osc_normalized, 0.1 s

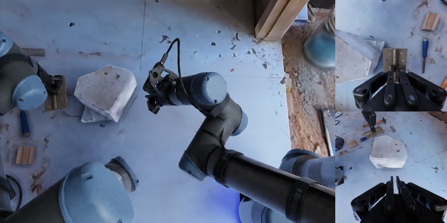R 366 90 178, 23 53 -81, 91 -41 0, 12. L 384 432 146, 0 -1 -100, -23 97 -1, 11. Camera 74 16 973, 29 2 -96, 3 -100 -1

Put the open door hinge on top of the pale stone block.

[0.000, 0.000, 0.000, 0.000, 0.000, 0.000, 0.72, 0.010, -0.043, 0.099, 0.000, 0.000, 0.000, 1.00]
